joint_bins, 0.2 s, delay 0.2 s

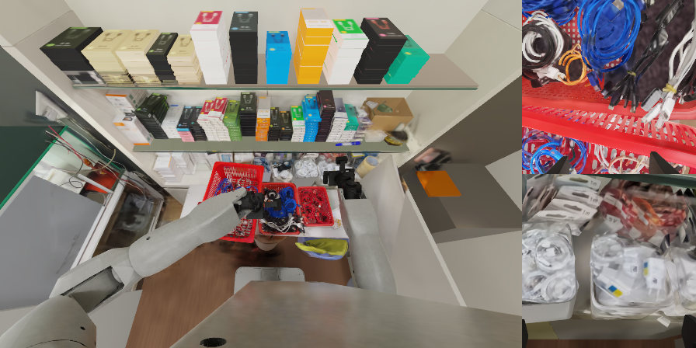R joints 7 -9 -1 98 1 -39 1, 593 -298 204, 79 -9 -60, 1 -99 16, 89. L joints 16 43 -55 -116 -29 54 57, 396 73 210, 20 -21 -96, -98 -4 -20, 46. Torso joints -123. Base. Head 0 60. Camera 157 61 914, 51 1 -86, 2 -100 0

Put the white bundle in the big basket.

128 128 128 128 128 128 128 253 150 115 99 132 105 113 167 113 128 128 128 128 128 128
